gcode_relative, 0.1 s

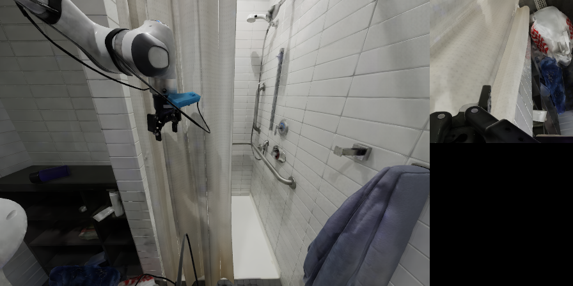R 459 -91 790, 16 13 -98, -96 26 -12, 88. Camera -20 -362 945, 93 15 -34, 16 -99 0

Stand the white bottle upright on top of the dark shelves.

G91 G1 X-6.8 Y23.4 Z-11.3 A-2.3 B0.7 C3.7 S87.3
